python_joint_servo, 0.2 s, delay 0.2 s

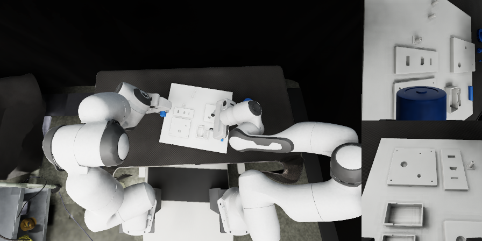R joints -82 48 71 -155 -53 162 -2, 396 -134 127, 7 50 -86, 99 -15 0, 70. L joints 22 17 -27 -138 -53 136 95, 457 124 130, -9 -65 -75, -14 -74 66, 32. Camera 48 29 1173, 32 0 -95, 0 -100 0
right.servo_j([-1.433, 0.836, 1.236, -2.702, -0.922, 2.824, -0.027])
right.gripper.move(0.070)
left.servo_j([0.392, 0.304, -0.479, -2.401, -0.921, 2.378, 1.660])
left.gripper.move(0.032)

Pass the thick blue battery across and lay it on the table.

right.servo_j([-1.394, 0.547, 1.236, -2.751, -0.989, 2.771, 0.131])
right.gripper.move(0.071)
left.servo_j([0.323, 0.270, -0.360, -2.482, -0.649, 2.580, 1.502])
left.gripper.move(0.000)
